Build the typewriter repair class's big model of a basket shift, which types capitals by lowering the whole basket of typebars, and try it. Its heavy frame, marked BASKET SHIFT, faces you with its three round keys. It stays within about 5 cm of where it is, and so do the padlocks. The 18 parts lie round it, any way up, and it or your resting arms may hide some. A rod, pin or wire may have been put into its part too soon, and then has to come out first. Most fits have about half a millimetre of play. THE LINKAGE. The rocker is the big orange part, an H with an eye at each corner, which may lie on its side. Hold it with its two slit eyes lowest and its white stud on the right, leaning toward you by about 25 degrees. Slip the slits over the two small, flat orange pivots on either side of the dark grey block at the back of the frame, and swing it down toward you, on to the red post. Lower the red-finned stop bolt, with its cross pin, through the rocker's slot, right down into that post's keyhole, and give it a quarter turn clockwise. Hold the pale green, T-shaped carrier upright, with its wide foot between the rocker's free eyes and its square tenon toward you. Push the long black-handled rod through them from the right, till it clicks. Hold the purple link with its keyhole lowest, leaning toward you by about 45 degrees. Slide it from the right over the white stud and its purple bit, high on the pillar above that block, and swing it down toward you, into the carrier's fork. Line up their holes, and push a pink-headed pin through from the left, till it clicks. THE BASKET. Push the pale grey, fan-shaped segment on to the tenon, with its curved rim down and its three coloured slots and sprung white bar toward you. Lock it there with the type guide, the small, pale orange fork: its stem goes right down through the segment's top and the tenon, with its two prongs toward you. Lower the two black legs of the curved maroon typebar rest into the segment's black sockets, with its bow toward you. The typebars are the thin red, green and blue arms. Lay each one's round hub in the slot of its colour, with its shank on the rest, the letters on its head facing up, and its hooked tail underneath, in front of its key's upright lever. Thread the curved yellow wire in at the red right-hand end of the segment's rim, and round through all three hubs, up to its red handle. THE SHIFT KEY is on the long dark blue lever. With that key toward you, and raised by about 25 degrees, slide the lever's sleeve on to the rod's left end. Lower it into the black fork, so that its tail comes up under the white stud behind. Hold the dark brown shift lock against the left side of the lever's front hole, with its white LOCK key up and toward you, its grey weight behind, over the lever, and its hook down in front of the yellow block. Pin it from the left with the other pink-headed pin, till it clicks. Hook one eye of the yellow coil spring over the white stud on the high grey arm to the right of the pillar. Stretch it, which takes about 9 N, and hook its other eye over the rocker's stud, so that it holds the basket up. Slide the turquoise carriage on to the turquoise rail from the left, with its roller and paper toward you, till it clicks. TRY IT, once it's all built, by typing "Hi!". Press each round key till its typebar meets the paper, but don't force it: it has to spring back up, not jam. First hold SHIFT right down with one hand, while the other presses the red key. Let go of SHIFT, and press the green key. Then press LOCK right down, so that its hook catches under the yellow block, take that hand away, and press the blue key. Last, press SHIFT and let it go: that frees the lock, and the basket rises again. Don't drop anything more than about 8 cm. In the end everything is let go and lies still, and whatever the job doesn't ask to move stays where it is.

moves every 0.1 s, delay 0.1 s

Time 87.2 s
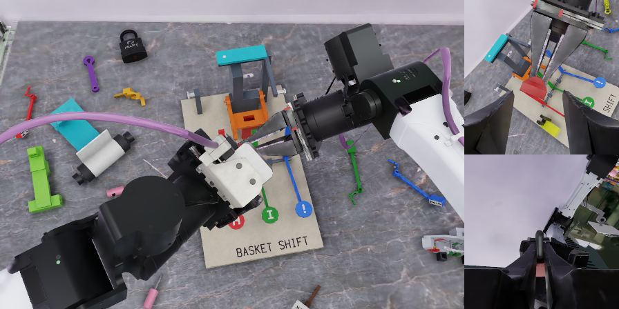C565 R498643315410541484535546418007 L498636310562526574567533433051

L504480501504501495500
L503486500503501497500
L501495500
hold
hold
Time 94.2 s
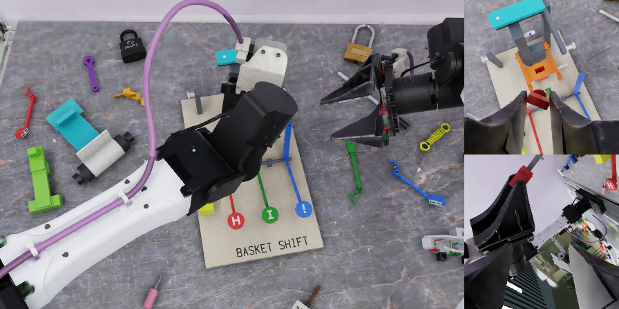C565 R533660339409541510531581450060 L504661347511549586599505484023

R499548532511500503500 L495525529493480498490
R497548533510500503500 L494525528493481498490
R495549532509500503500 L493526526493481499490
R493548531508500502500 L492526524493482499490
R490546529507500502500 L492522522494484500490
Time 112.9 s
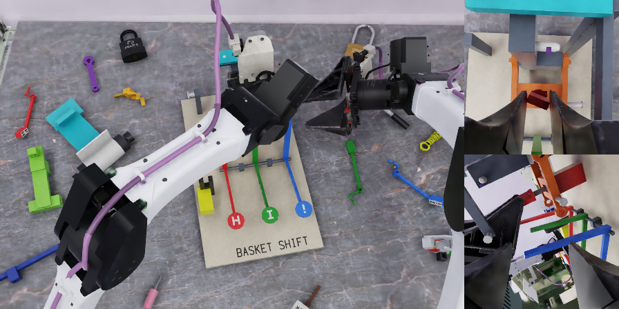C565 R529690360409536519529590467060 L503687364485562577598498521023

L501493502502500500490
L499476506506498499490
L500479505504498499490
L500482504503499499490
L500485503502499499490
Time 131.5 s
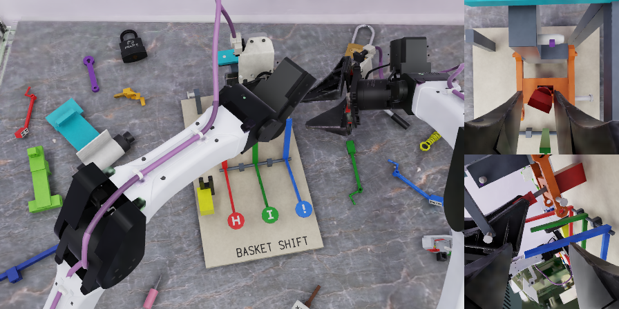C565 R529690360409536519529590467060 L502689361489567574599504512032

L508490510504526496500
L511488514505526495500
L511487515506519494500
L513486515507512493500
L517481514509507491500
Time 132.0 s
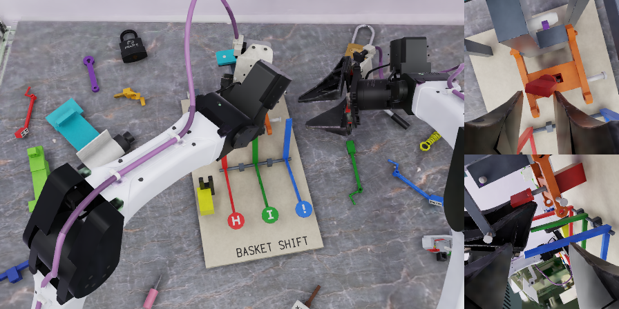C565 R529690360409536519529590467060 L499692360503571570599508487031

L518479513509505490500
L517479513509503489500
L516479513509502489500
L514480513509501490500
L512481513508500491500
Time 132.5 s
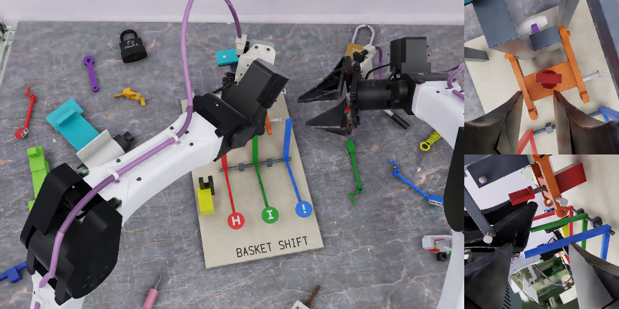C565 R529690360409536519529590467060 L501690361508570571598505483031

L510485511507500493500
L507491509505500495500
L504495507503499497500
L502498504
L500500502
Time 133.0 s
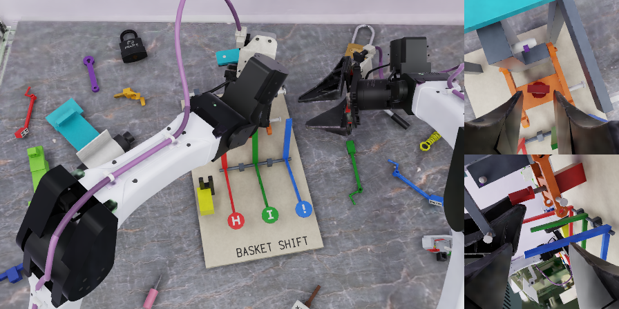C565 R529690360409536519529590467060 L504687363513565575599500483031

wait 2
L500502503497499501500
L500504506493499501500
L501505506493499501500
L501513505489499502500
L499526500485500505500
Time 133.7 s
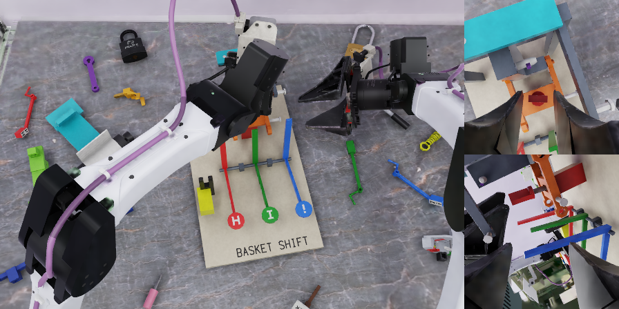C565 R529690360409536519529590467060 L504681367514564576599498484031

L500528497485500505500
L499527494488500505500
L497524491490500504500
L499520492493500503500
L501517495495500502500
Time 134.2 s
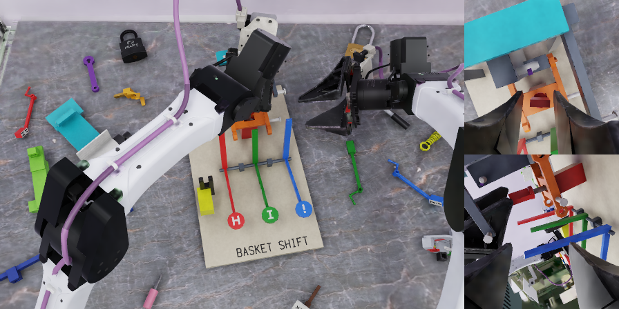C565 R529690360409536519529590467060 L504684367512571570599500484031

L501516496495500502500
L501515497496500502500
L501511497497500501500
L500506498
hold
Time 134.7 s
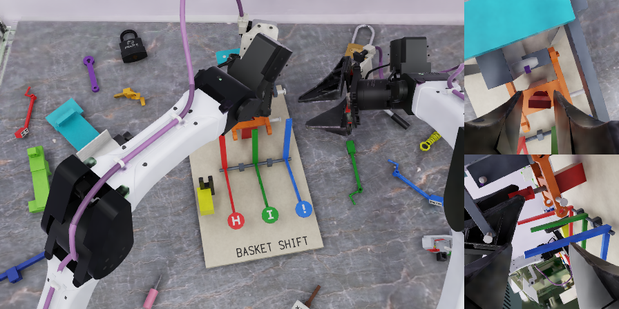C565 R529690360409536519529590467060 L504688366510574567599500484031

hold
hold
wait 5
L502497499500501500469
L503496498501501500469
L503497498501501500479
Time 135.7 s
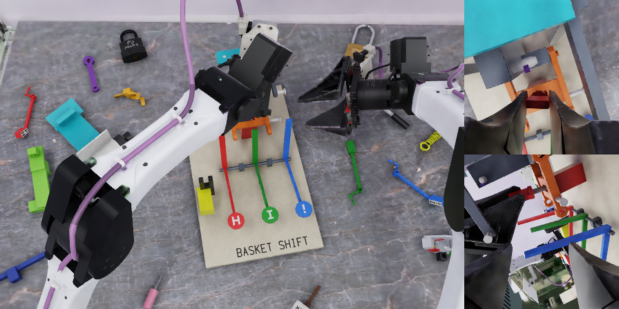C565 R529690360409536519529590467060 L504688366511574567599500484022

L502497499501501500479
L500497500501500500479
L500496500
L500496500
L500496500
L500497500
L500497500
L500497500
L500497500
L500497500
L500497500
L500497500
L500497500
L500497500
L500497500
L500497500
L500497500
L500497500
L500497500
L500498500
L500498500
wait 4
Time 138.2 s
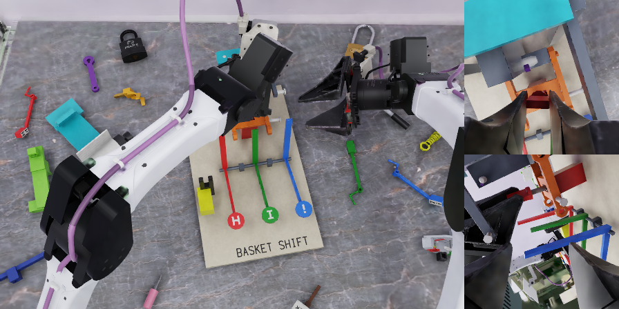C565 R529690360409536519529590467060 L504688366510573567599500484022

L499500499501496500490
L498500498502492500490
L498502498504488500490
L497502498504485500490
L497502498505484499490
L497502498505483499490
L496503497504483499490
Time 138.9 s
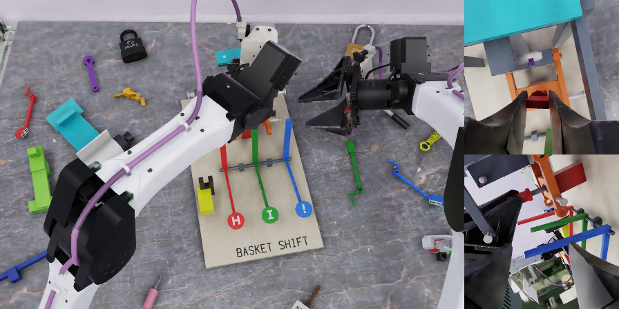C565 R529690360409536519529590467060 L504687365500569572600501499022

L496504497504483499490
L496505497504483499490
L496506497504483500490
L496507499502487501490
L496508501501491502490
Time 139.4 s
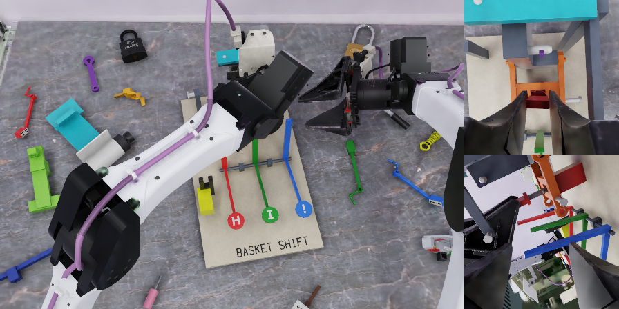C565 R529690360409536519529590467060 L504684364489564576599498516022

L496513502499494503490
L496517501497496504490
L497518501497497504490
L498518501497498503490
L498519500497499503490
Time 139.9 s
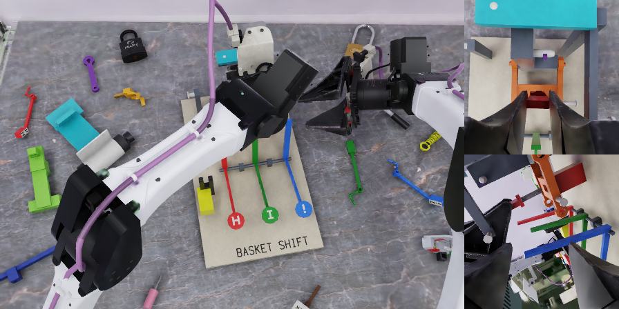C565 R529690360409536519529590467060 L503684365486562577598497520022

L498515499497499503490
L498507499
L498506499
L498506499
L499506499
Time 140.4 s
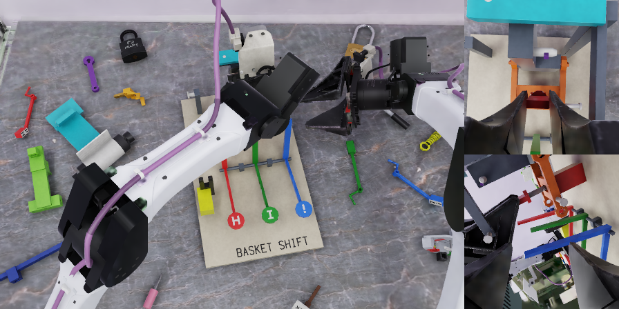C565 R529690360409536519529590467060 L503686365484563576598498521022

L498506499
L499506498
L498506499
L498506498
L499506498
L499505498
L499505499
L499505498
L499490499501500500490
L500475500504500499490
L498476501503500499490
L497478502
L499479503503500498490
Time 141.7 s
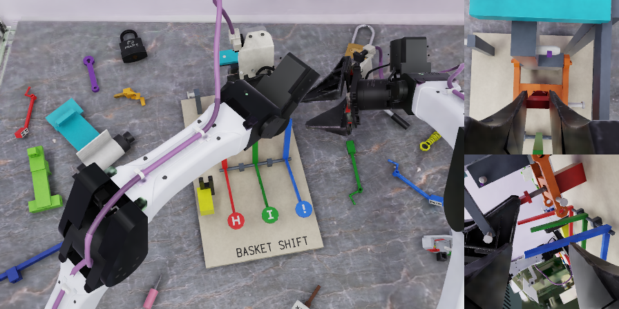C565 R529690360409536519529590467060 L503686364483564575598500521022

L499482503502500499490
L500485502
L500488502501500499490
L500489501
L500492501
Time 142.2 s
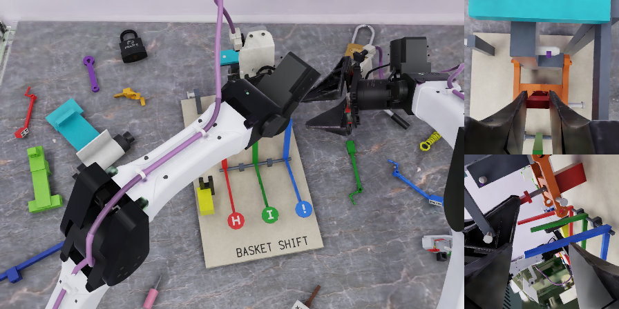C565 R529690360409536519529590467060 L503686364483564575598501521022

L500493500500501499490
L500494500
L500495500
L500494500
L500494500
L500491500
L500488499
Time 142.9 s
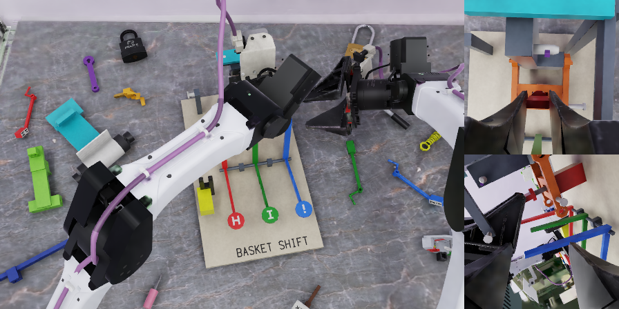C565 R529690360409536519529590467060 L503688364483564575598501522022

L500488499
L499488499
L500488499
L499488499
L499489499
L500489500
L500489500
L500489499
L500490500
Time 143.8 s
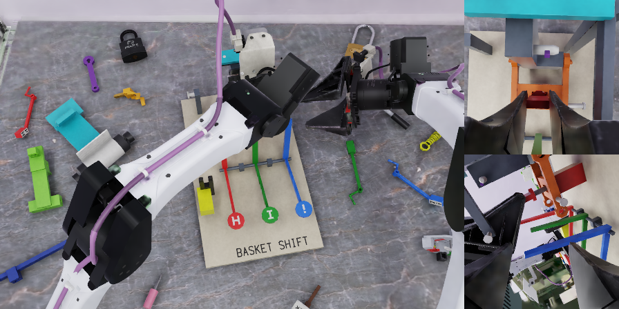C565 R529690360409536519529590467060 L503688364484565574598501521022

L500492500
L500497500
L502501502
L503503503
L503503503
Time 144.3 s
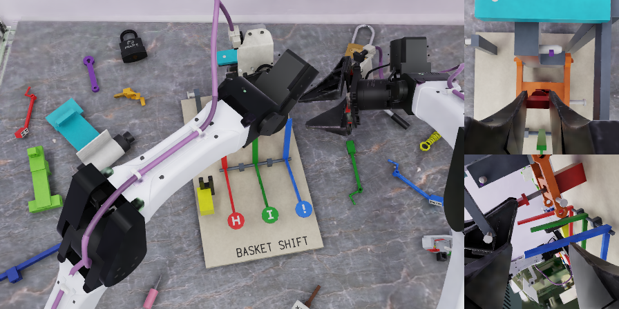C565 R529690360409536519529590467060 L502685364484565574598501520022

L503503503
L502503504
L502503504
L502503504
L502503503
L501503502
L501504501
L500504501
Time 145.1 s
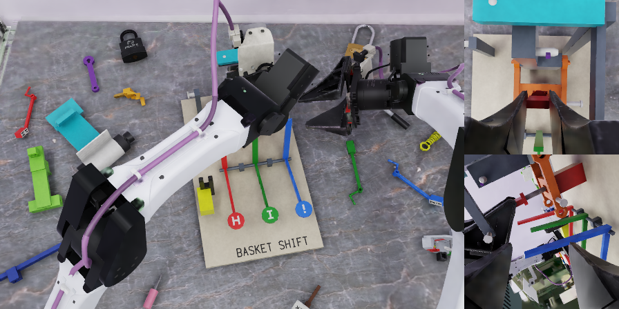C565 R529690360409536519529590467060 L503684364485564575598499520022

L499504500
L499504500
L499503500
L499501500
L499501501
hold
L500499500
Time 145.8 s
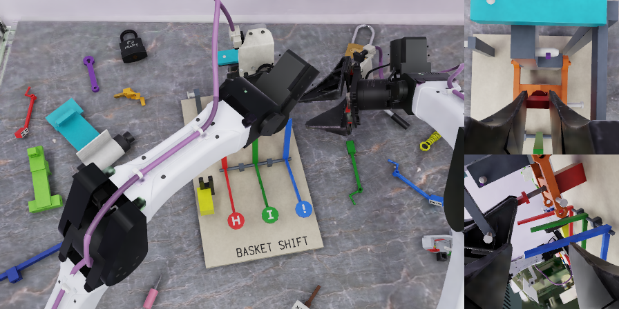C565 R529690360409536519529590467060 L503685364484564575598500520022

L500499500
L500499500
L500500500
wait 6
L502500498
L504499497
L503500497
hold
L501500499
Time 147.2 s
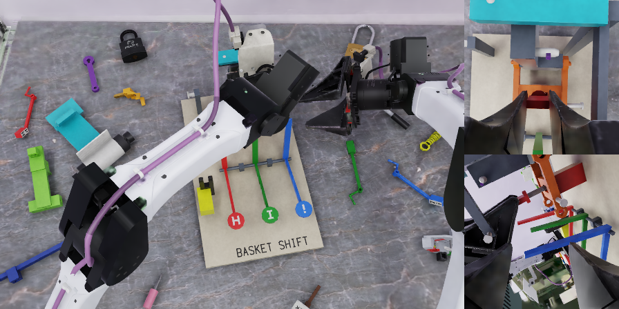C565 R529690360409536519529590467060 L503686365484564575598500521022

L501501499
L501502499
L501502499
L501503499
L501504499
L501504499
L501504499
L501504499
L501504499
L501504499
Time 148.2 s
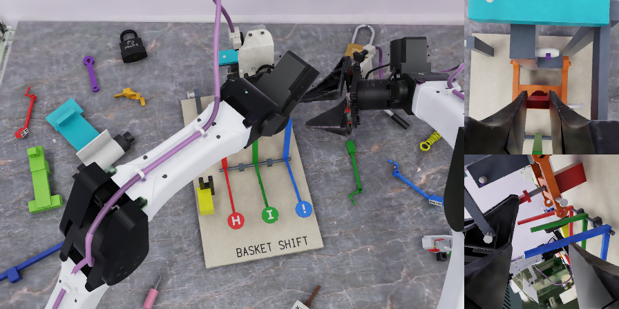C565 R529690360409536519529590467060 L503686365484564575598500521022

L500502499
hold
hold
hold
hold
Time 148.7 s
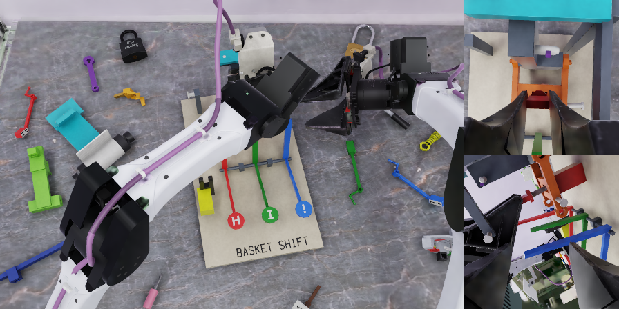C565 R529690360409536519529590467060 L503687364484564575598500521022

L500501500
L500503500
L500504500
L500505500
L500505500
L500505500
L500506500
L500507500
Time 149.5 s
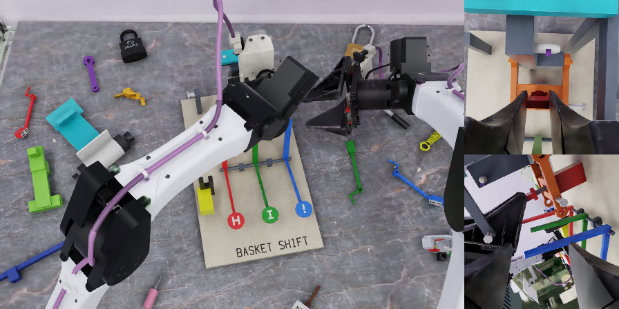C565 R529690360409536519529590467060 L503689364484564575598500521022

L500507500
L500506500
L500504500
L500503500
hold
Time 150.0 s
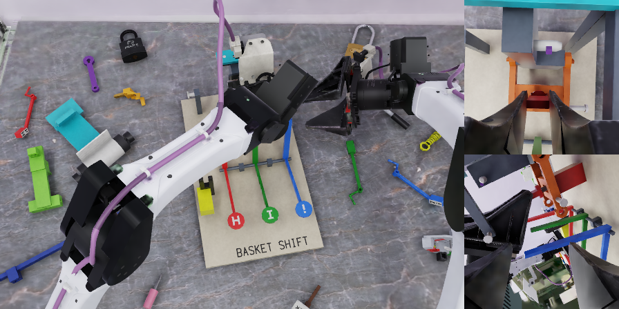C565 R529690360409536519529590467060 L503691364484564575598500521022

hold
L499500502500508500490
L498499503501514500490
L499499503501521500490
L502499502499525500490
L503499502498528501490
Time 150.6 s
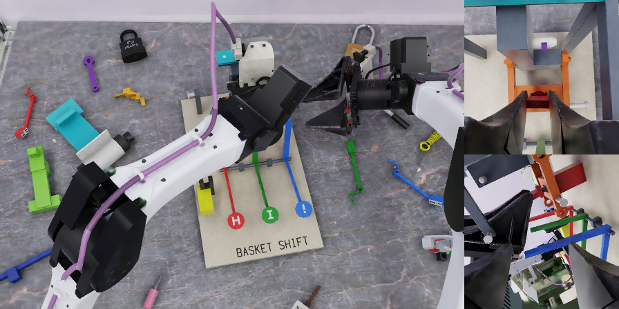C565 R529690360409536519529590467060 L503691364494562579600499509022

L503500501498529501490
L503500501498530501490
L503500501498530501490
L504500501498531501490
L503500500499531501490
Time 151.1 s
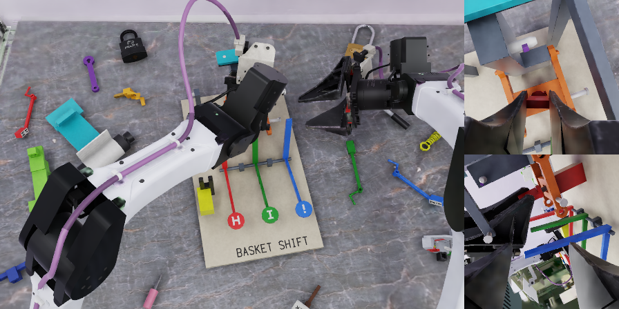C565 R529690360409536519529590467060 L504691364516563576598500479022

L504500499499531501490
L503499499500531501490
L503500499500531501490
L503500498500531500490
L503500498500531500490
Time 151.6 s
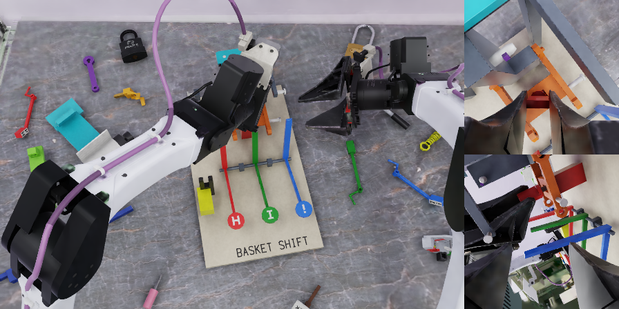C565 R529690360409536519529590467060 L505691364539564567587500450022

L503501497500531500490
L503501497501531500490
L502501497501531500490
L502501497501531501490
L502500497501531501490
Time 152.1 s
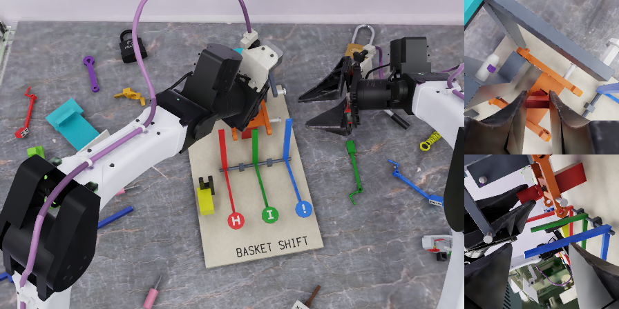C565 R529690360409536519529590467060 L506691363558563552567500426022

L502501497501530501490
L501500497501530501490
L501500497501530500490
L501500497501531500490
L500500496501531500490
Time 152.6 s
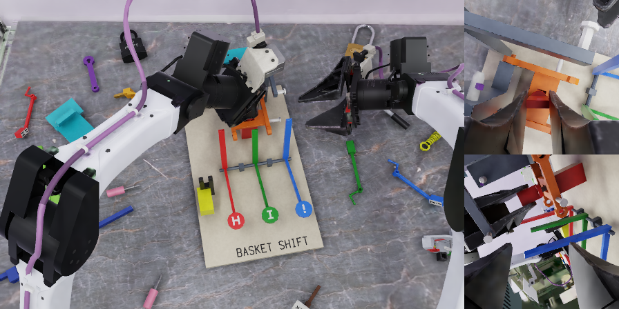C565 R529690360409536519529590467060 L507691362570564531541499409022

L500500496501531499490
L499500497502524499490
L499500497502516498490
L499500498502510498490
L499500499501507498490
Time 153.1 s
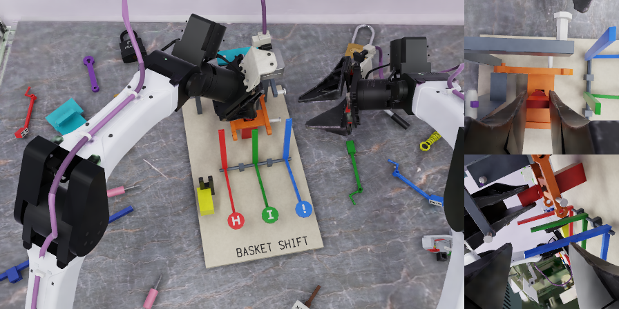C565 R529690360409536519529590467060 L507691361575565516520500402022

L499500500500505498490
L499500500500504498490
L499500500500503498490
hold
hold
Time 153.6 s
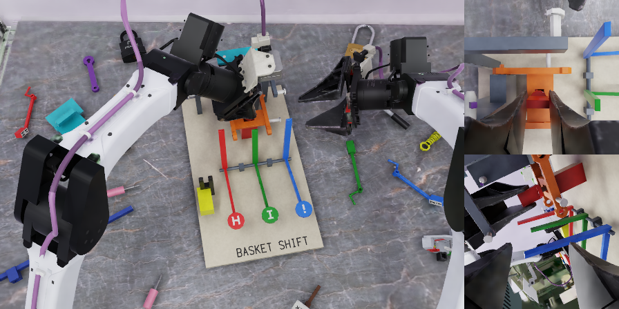C565 R529690360409536519529590467060 L507691361576563513516500401022

hold
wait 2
L500497497498500500490
L501495492497501499490
L501495494497501499490
L501496495
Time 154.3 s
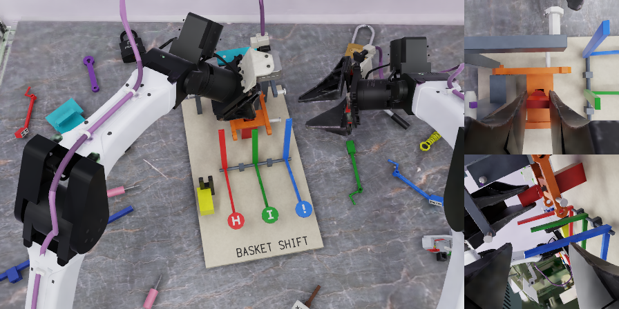C565 R529690360409536519529590467060 L507691361576563512515500401022

L500497496498500500514
L500498497499500500512
L500499498499500500511
L500497501
L500496502501499500500
